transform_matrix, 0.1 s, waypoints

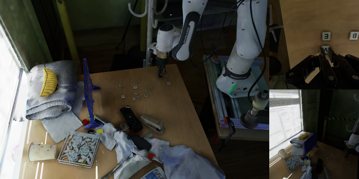R 378 -102 16, 0 0 -100, -22 98 0, 17. Camera 483 876 1020, 4 -65 -76, -100 -6 0
matrix: -0.976 -0.217 0.002 0.378 -0.217 0.976 -0.004 -0.102 -0.001 -0.004 -1.000 0.016; gripper: 0.017

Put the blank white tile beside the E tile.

matrix: -0.976 -0.218 0.002 0.377 -0.218 0.976 -0.005 -0.101 -0.001 -0.005 -1.000 0.018; gripper: 0.000
